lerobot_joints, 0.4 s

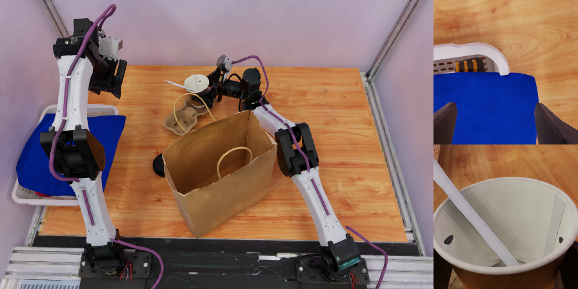R joints 23 165 135 37 -55 14, 570 97 107, 19 98 7, 97 -18 -13, 79. L joints 6 123 135 -76 3 17, 468 360 210, 44 0 -90, -17 -98 -8, 60. Camera -162 11 959, 51 2 -86, 2 -100 0
{"right_j1.pos": 23.2, "right_j2.pos": 164.6, "right_j3.pos": 134.5, "right_j4.pos": 37.4, "right_j5.pos": -55.5, "right_j6.pos": 13.8, "right_grip.pos": 92, "left_j1.pos": 6.4, "left_j2.pos": 123.4, "left_j3.pos": 134.8, "left_j4.pos": -75.5, "left_j5.pos": 3.0, "left_j6.pos": 16.8, "left_grip.pos": 70}

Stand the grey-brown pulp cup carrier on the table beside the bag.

{"right_j1.pos": 23.5, "right_j2.pos": 167.2, "right_j3.pos": 133.5, "right_j4.pos": 43.0, "right_j5.pos": -55.1, "right_j6.pos": 14.0, "right_grip.pos": 91, "left_j1.pos": 6.4, "left_j2.pos": 123.4, "left_j3.pos": 134.8, "left_j4.pos": -75.5, "left_j5.pos": 3.0, "left_j6.pos": 16.8, "left_grip.pos": 70}
